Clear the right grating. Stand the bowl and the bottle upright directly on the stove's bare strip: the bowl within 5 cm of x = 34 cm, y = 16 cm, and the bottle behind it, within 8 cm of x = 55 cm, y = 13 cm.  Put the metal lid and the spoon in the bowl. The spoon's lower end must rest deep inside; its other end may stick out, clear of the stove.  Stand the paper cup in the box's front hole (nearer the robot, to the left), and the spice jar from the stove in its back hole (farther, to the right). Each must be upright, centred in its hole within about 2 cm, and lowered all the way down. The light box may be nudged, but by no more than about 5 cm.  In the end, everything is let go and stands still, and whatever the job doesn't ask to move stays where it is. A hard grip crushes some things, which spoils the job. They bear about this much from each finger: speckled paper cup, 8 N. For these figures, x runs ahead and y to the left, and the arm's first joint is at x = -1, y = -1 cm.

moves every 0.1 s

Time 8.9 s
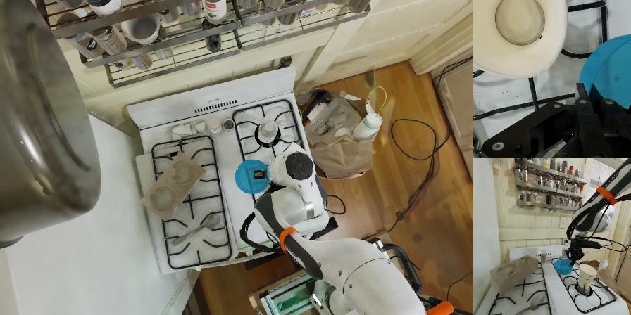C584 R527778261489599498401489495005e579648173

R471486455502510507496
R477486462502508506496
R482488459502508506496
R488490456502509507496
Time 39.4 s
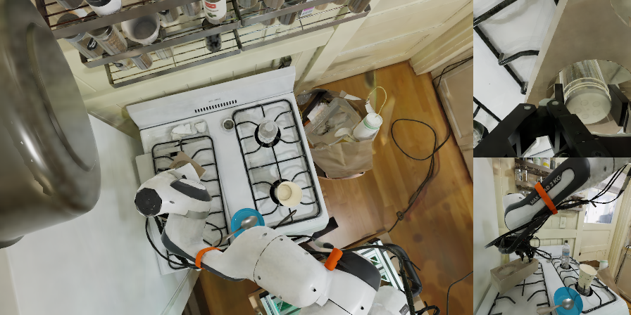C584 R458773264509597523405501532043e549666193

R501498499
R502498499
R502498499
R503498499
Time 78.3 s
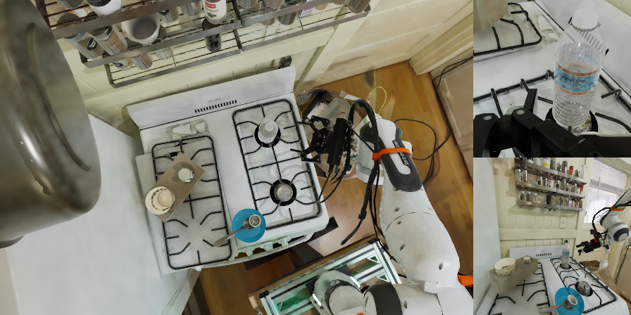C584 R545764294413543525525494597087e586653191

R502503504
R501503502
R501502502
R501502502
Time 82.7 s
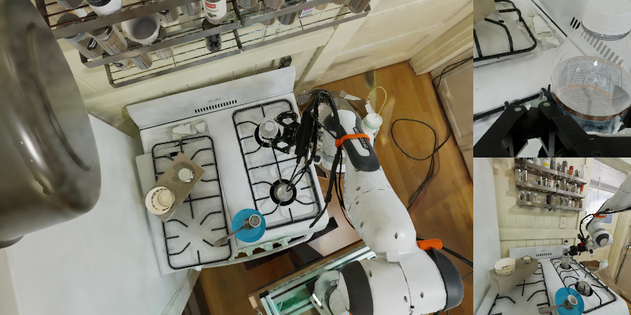C584 R525775302413543524524493597055e577661203

R491444488
R484441480
R474454469497500502490
R467468460496500502490
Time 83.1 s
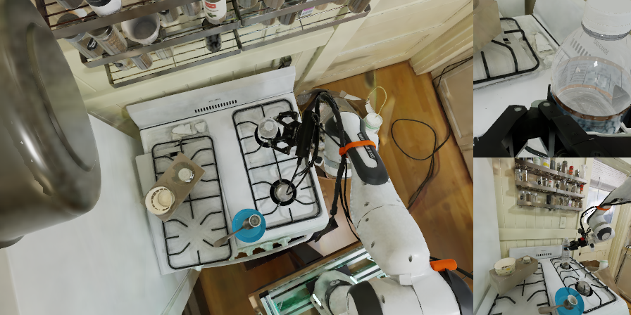C584 R522763299413543525524493597055e579655194

R463480456496500501490
R462486455496500502490
R462486457496501502490
R463485459497501503490
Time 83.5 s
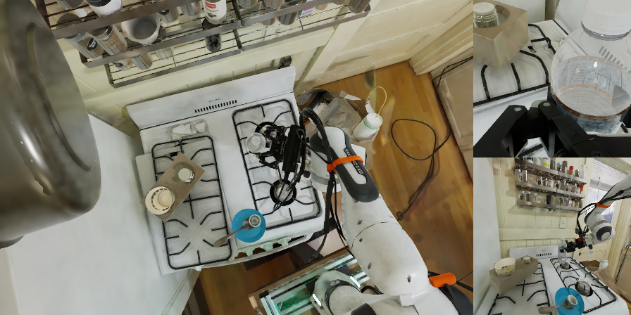C584 R511763287413544522523496597055e579652187

R464483461498502503490
R464482461498502503490
R464482461499501503490
R467492464
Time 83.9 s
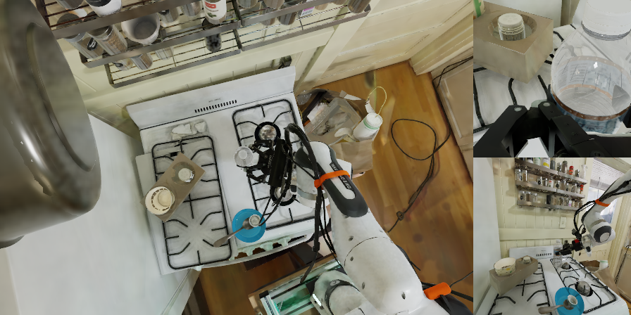C584 R501763276413544522524499597055e578650182

R471500469
R476505475500501503490
R483502485
R488503494
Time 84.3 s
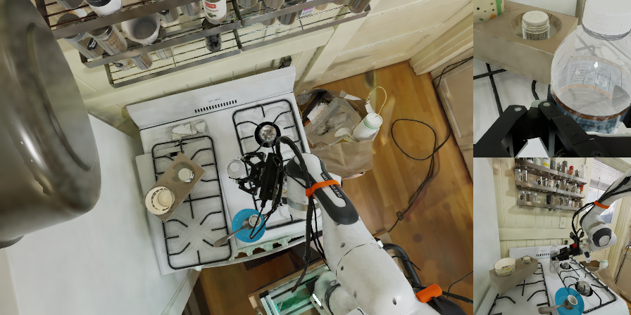C584 R496767268412543521524500597055e576650180

R491505501
R492506503
R491506504
R490503504
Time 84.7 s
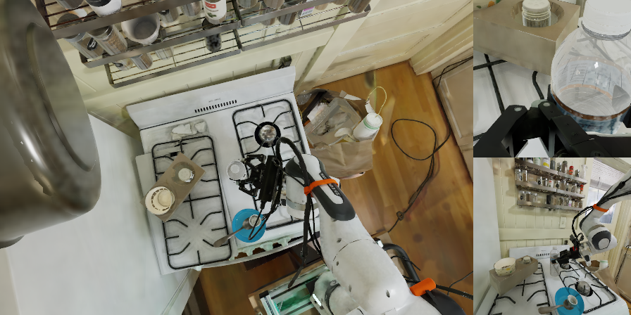C584 R497771267413544522525500597055e575651182

R489500504500499503490
R488498505501499504490
R488497506501499504490
R487496507501499504490
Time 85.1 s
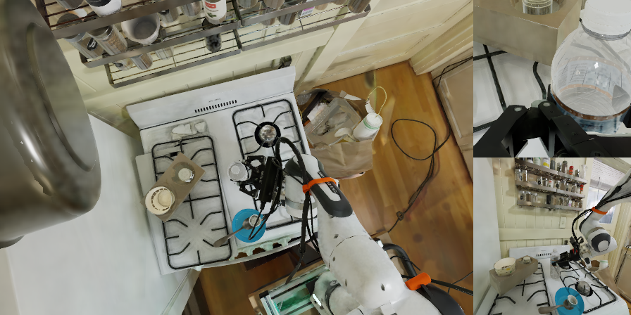C584 R497775266414545522524500597055e574652184

R487494507501499505490
R487494506501499504490
R488494506500500504490
R488494506500500504490
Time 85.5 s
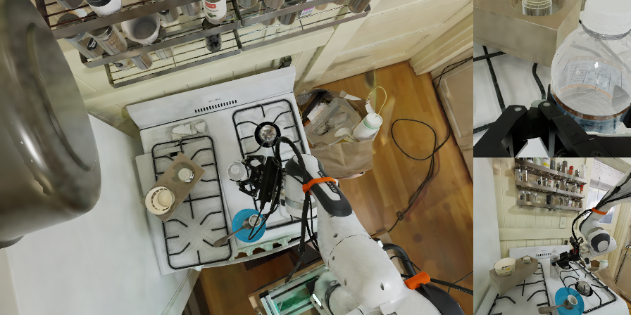C584 R497775267413545522525499597055e574652185

R488494506500499504490
R488494505500499504490
R489494505500499503490
R492494504
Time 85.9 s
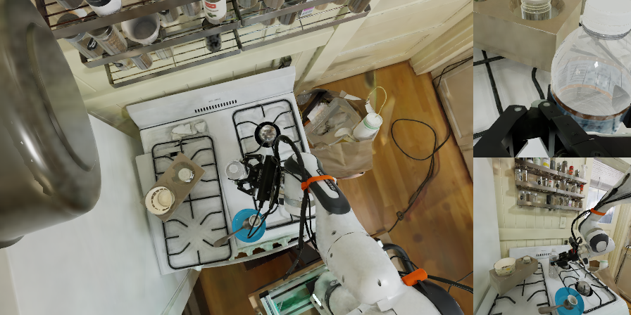C584 R495775268412543522524500597055e573652186

R495494503
R497495501
R500496500
R501497499
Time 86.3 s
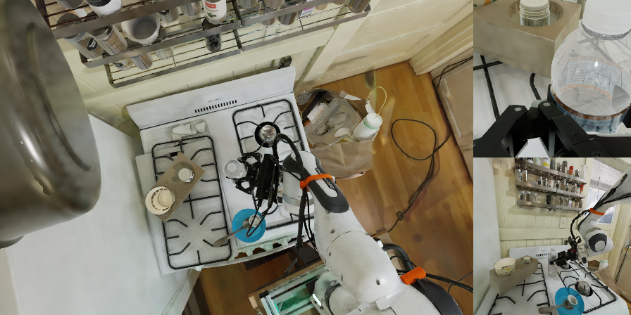C584 R494774268412542522524500597055e573653186

R501498498
R501498498
R501498498
R501498498
R501498498
R501498498
R501498498
R501498498
R501498498
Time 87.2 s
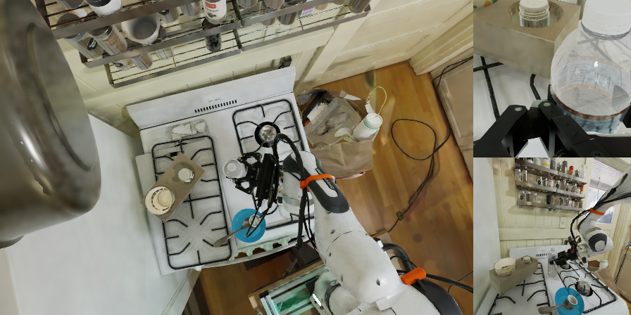C584 R494774268412542522524500597055e573653186

R502499498
R502500498
hold
hold
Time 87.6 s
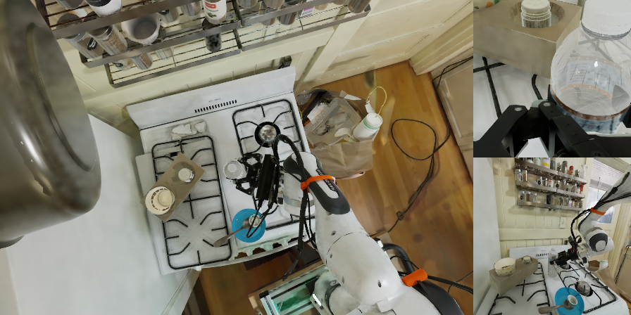C584 R494774268412542522524500597055e573652185

hold
hold
hold
R500500501501500500533
R500500501501500500533
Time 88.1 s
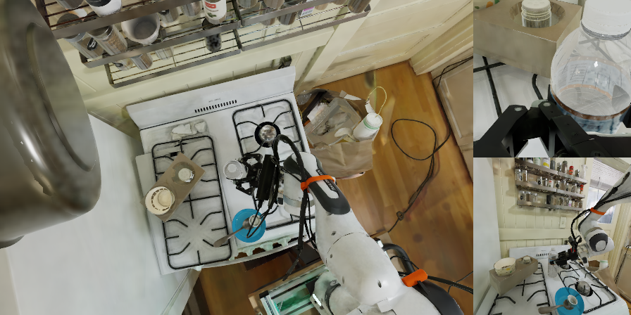C584 R494774268412542522524500597059e573652185

R500500501501500500533
R500500501501500500525
R500502501500500500516
R501505500500500500508
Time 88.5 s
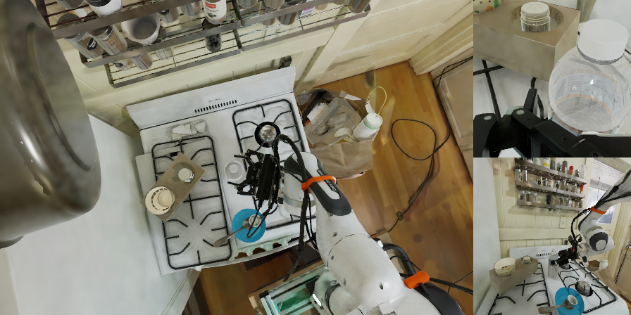C584 R494772268412541522524500597087e573652185

R501506500
R501506499
R500506500
R500505500
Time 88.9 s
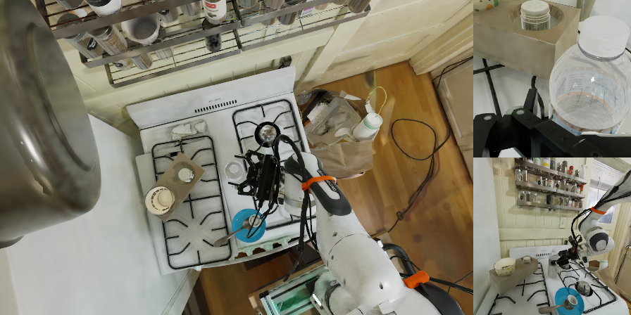C584 R494773268412542522524500597087e573652185

R499504501
R499503501
R499502501
R511495499
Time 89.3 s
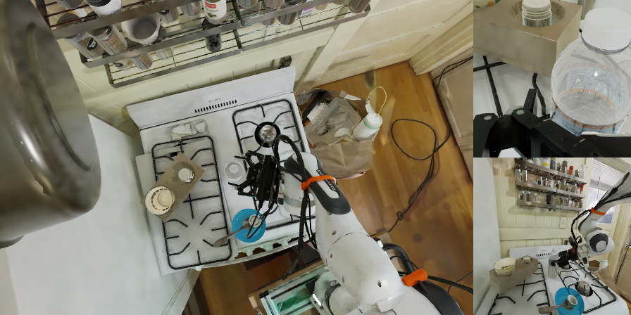C584 R494774268412542522524500597087e573652185

R523488497
R536478493
R545468487
R550455483
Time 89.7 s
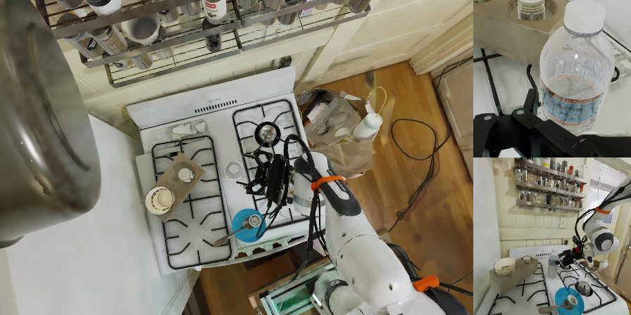C584 R503771268412542522524499597087e577651182

R552447480
R537456481
R523469482
R510483484
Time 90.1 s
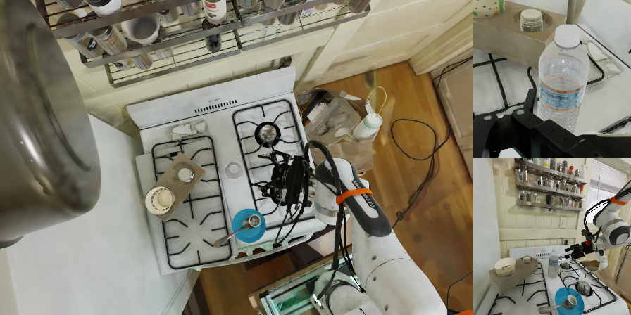C584 R513760266412541524525498597087e585647172

R504493487497499499500
R503497491497499499500
R502497493497499499500
R502495495
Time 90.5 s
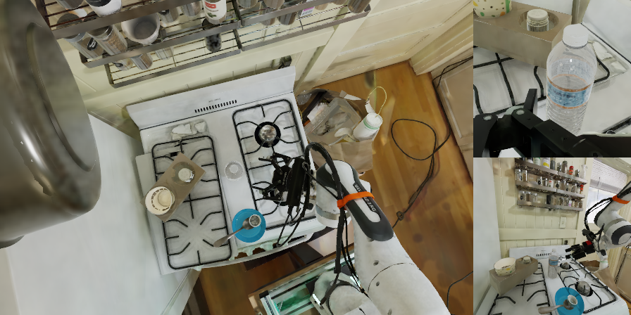C584 R513760264412541522524500597087e586647170

R502495496
R502496498
R502498499
hold
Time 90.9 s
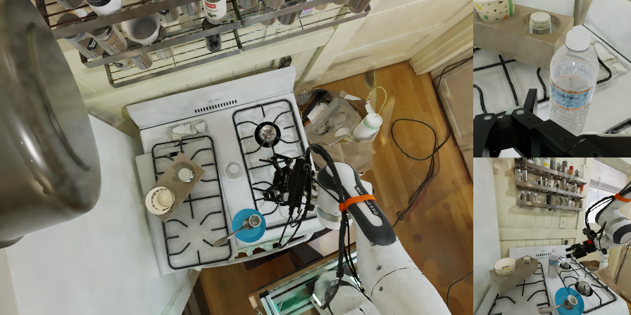C584 R514759263411541521524500597087e587646168

hold
R500502501
R500502502
R500502502
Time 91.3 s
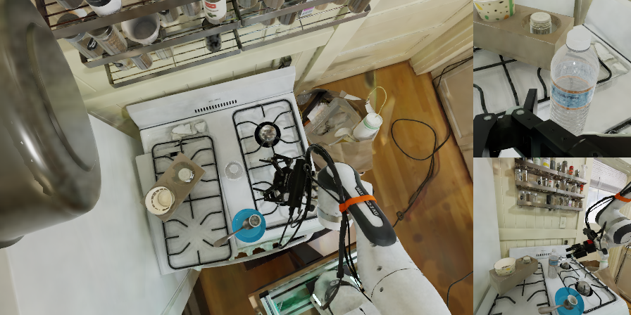C584 R514759263411541521524500597087e587646168

R500502502
R500502502
R500502502
R500502502
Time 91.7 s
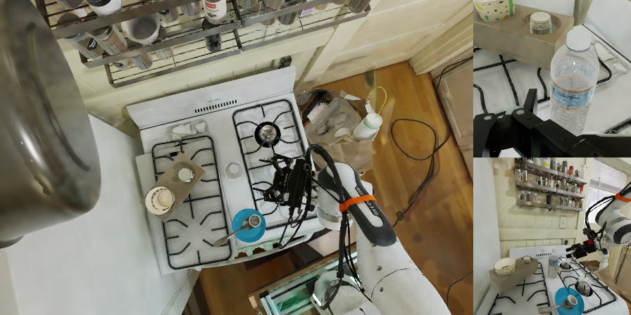C584 R514759263411541521524500597087e587646168

R500502502
R500502502
R500502502
R499502502
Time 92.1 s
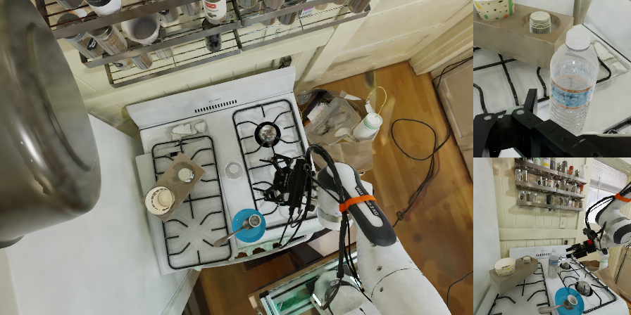C584 R514759263412542522524500597087e587646168

R499501501
R499501501
done
